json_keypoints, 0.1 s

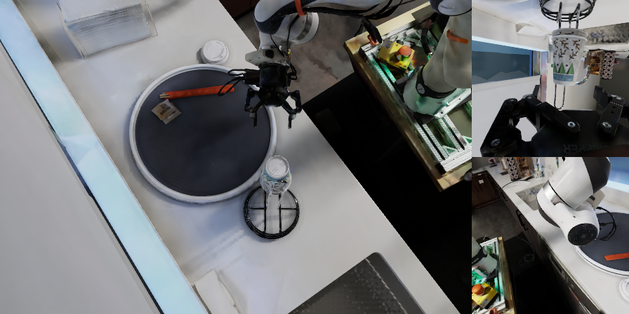R 557 -51 225, 48 86 -17, -87 48 -4, 85. Camera 864 336 1495, -14 -27 -95, -89 46 0
{"arm": {"points": [498.6, -153.6, 246.0, 602.3, -75.9, 227.0, 510.8, -25.2, 223.3]}}

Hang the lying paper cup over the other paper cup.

{"arm": {"points": [489.8, -153.4, 250.9, 590.5, -72.6, 229.9, 498.0, -24.5, 230.0]}}
